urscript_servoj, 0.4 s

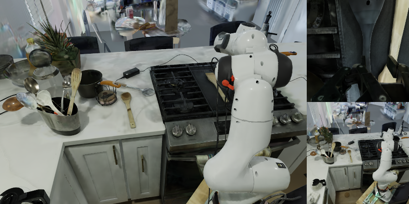R joints -49 27 -18 -90 15 121 -30, 334 -627 85, 11 -8 -99, 67 74 1, 39. Camera 6 438 756, 50 -58 -65, -75 -66 0
servoj([-0.8511, 0.4628, -0.3086, -1.5635, 0.2621, 2.1090, -0.5174])
rq_move(139)

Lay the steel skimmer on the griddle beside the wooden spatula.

servoj([-0.7774, 0.3674, -0.2722, -1.6483, 0.2141, 2.1176, -0.5470])
rq_move(127)
